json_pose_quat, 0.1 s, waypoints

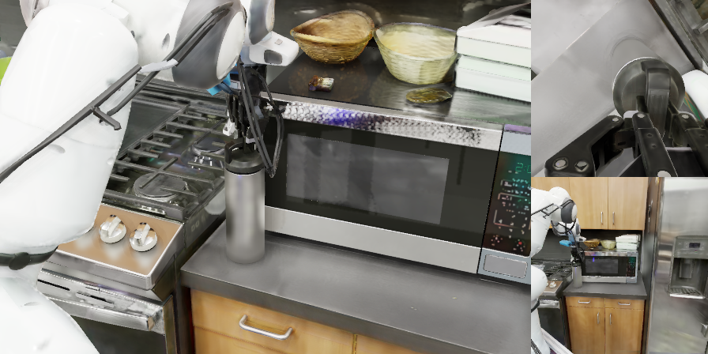R 572 389 241, 1 3 -100, 20 98 3, 19. Camera -93 -521 780, 54 69 -47, 79 -62 0
{"arm": {"position": [0.572, 0.389, 0.241], "rotation": [0.004, 0.102, 0.995, 0.017], "gripper": 0.019}}

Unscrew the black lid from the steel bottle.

{"arm": {"position": [0.570, 0.379, 0.228], "rotation": [0.003, -0.095, 0.995, 0.003], "gripper": 0.000}}
